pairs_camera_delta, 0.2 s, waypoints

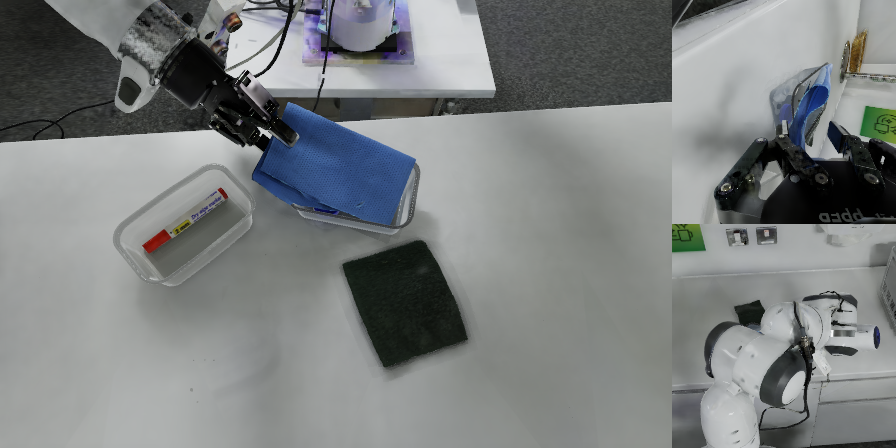R -73 -105 580, 75 59 32, 49 -16 -86, 54. Camera 552, 0 -46 -89

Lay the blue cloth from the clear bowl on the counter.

position x=+11 y=-16 z=-27 rotation rx=+1.5 ry=-0.5 rz=+1.5 grip=-39
